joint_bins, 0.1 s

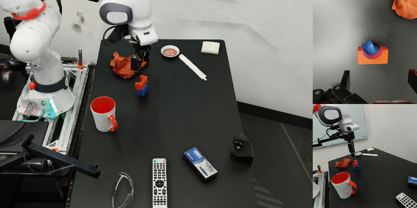R joints -9 -18 25 -164 13 147 24, 343 83 130, 0 0 -100, 33 94 0, 88. Camera 432 -1052 1079, -2 70 -71, 100 3 0

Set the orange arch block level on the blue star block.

128 128 128 128 128 128 128 255
